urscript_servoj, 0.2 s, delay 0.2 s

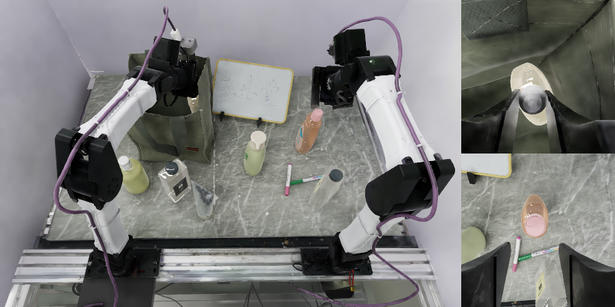R joints 8 99 105 -62 6 8, 403 -266 257, 56 -4 -82, -5 -100 1, 59. L joints -18 108 98 -28 6 -5, 487 123 220, 70 -34 -62, -33 -93 14, 31. Camera -126 34 852, 51 -4 -86, -1 -100 4
servoj([0.1349, 1.7341, 1.8352, -1.0871, 0.1112, 0.1429]) # right
rq_move(91) # right
servoj([-0.3105, 1.8853, 1.7022, -0.4952, 0.0986, -0.0874]) # left
rq_move(169) # left

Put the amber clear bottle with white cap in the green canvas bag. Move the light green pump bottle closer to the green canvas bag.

servoj([0.1251, 1.7303, 1.7572, -0.9807, 0.0907, 0.1177]) # right
rq_move(94) # right
servoj([-0.3451, 1.9335, 1.6751, -0.4605, 0.0665, -0.0773]) # left
rq_move(255) # left
